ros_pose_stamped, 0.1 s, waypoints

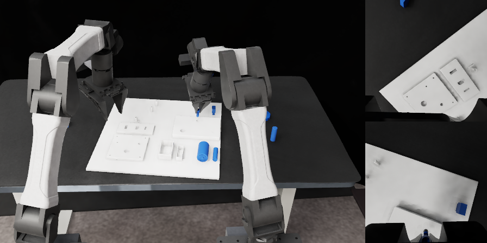R 488 -143 63, 50 11 -86, 22 -98 0, 9. L 396 115 125, 8 9 -99, 67 -74 -1, 50. Camera -542 -43 776, 81 -4 -59, -5 -100 0
right_pose: {position: {x: 0.4881, y: -0.1429, z: 0.0627}, orientation: {x: -0.959, y: -0.104, z: -0.262, w: 0.028}}
right_gripper: {position: 0.0095}
left_pose: {position: {x: 0.3955, y: 0.1149, z: 0.1252}, orientation: {x: -0.932, y: -0.359, z: -0.055, w: 0.026}}
left_gripper: {position: 0.0496}

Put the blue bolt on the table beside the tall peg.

right_pose: {position: {x: 0.4840, y: -0.1533, z: 0.0969}, orientation: {x: -0.954, y: -0.103, z: -0.279, w: 0.029}}
right_gripper: {position: 0.0000}
left_pose: {position: {x: 0.3953, y: 0.1156, z: 0.1254}, orientation: {x: -0.931, y: -0.359, z: -0.056, w: 0.023}}
left_gripper: {position: 0.0504}
